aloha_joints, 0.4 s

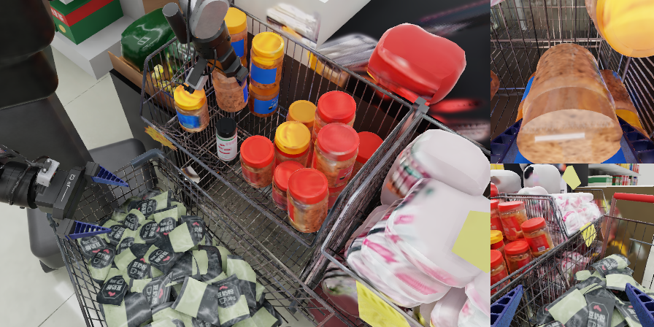R joints -9 -22 63 -90 -26 -15 -106, 253 151 232, 50 86 -3, 86 -50 0, 103. L joints -10 108 -97 -128 3 36 60, -61 505 181, -13 22 -97, -87 -50 1, 87. Camera 700 262 1001, -50 19 -84, 35 94 1
[-0.176, 1.878, -1.694, -2.242, 0.050, 0.623, 1.048, 0.84, -0.155, -0.386, 1.104, -1.579, -0.446, -0.270, -1.852, 1.00]

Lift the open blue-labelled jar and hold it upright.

[-0.318, 2.175, -1.439, -2.457, 0.810, 0.725, 1.341, 0.45, -0.139, -0.353, 1.092, -1.587, -0.438, -0.238, -1.873, 1.00]
